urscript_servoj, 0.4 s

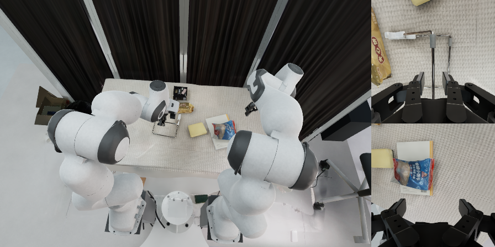R joints -64 -6 45 -132 16 119 -92, 453 -367 230, -7 20 -98, 32 -92 -21, 85. L joints 16 3 -34 -146 3 148 31, 432 107 114, 0 -1 -100, -99 10 0, 30. Camera -122 -34 1190, 45 1 -89, 7 -100 2
servoj([-1.1140, -0.1067, 0.7778, -2.2975, 0.2732, 2.0701, -1.6144]) # right
rq_move(1) # right
servoj([0.2788, 0.0532, -0.5936, -2.5480, 0.0470, 2.5888, 0.5360]) # left
rq_move(165) # left

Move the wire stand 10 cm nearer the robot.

rq_move(0) # right
servoj([0.2791, 0.0532, -0.5942, -2.5479, 0.0509, 2.5900, 0.5322]) # left
rq_move(255) # left
